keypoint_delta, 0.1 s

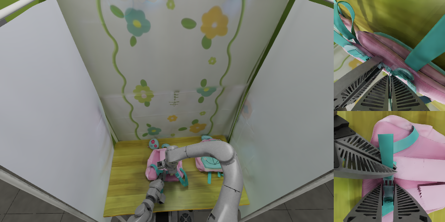R 39 1183 483, 0 99 13, -11 -13 99, 28. L -10 1175 479, 32 36 87, -75 66 1, 3. Camera 1259, 1 73 68, 100 -1 0

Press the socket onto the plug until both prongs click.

R500500500497496527503504473 L495500500504497500497503500
